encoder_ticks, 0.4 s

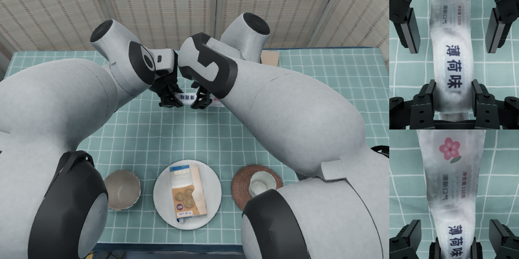R joints 18 40 0 -92 34 133 35, 653 40 103, -4 42 -90, -100 -8 1, 65. L joints -15 35 9 -103 -46 133 66, 648 93 91, 3 -45 -89, -100 -8 1, 32. Camera 213 -20 855, 40 6 -92, 9 -100 -3
2251,2504,2051,1000,2436,3557,2448,65,1872,2443,2154,876,1523,3564,2798,32

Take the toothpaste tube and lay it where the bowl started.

2251,2516,2056,1003,2438,3568,2448,66,1872,2443,2154,876,1523,3564,2798,0
